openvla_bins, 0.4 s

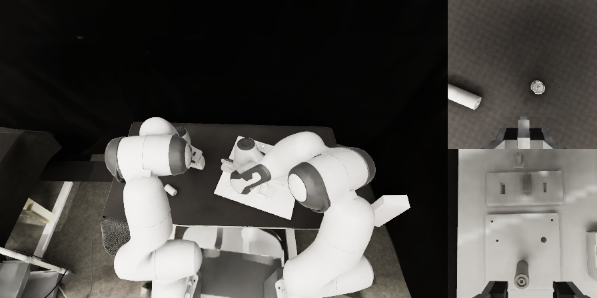R 85 138 1201, 0 56 83, 93 30 -20, 36. L -192 85 1283, -1 56 83, 95 26 -16, 9. Camera 1152, 1 -57 -82

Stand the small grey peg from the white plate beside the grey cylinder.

167 134 119 128 128 128 119 166 119 122 128 128 129 0
